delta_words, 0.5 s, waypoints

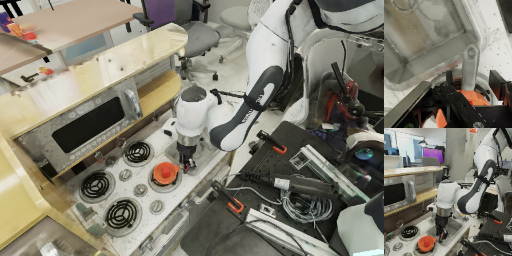R -31 703 425, -10 99 -5, 35 -2 -94, 51. Camera 755, 0 75 66, 100 0 0

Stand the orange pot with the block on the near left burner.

R left 1 down 2 away 2 tipaway 1 cw 2 close 1
